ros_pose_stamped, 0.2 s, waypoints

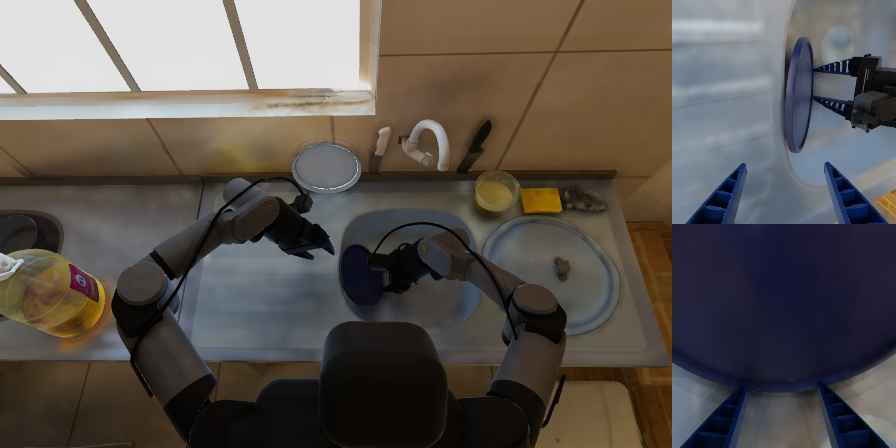R 429 -82 21, 0 47 -88, 100 1 1, 51. L 425 90 217, -1 -44 -90, 0 -90 44, 58. Camera -1 0 1213, 46 5 -89, 2 -100 -4
right_pose: {position: {x: 0.4286, y: -0.0816, z: 0.0206}, orientation: {x: -0.681, y: -0.692, z: -0.172, w: 0.169}}
right_gripper: {position: 0.0515}
left_pose: {position: {x: 0.4247, y: 0.0899, z: 0.2167}, orientation: {x: 0.974, y: 0.001, z: -0.003, w: 0.225}}
left_gripper: {position: 0.0576}

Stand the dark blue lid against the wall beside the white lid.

right_pose: {position: {x: 0.4276, y: -0.0642, z: 0.0190}, orientation: {x: -0.674, y: -0.677, z: -0.208, w: 0.210}}
right_gripper: {position: 0.0512}
left_pose: {position: {x: 0.4249, y: 0.0900, z: 0.2166}, orientation: {x: 0.974, y: 0.002, z: -0.003, w: 0.225}}
left_gripper: {position: 0.0588}
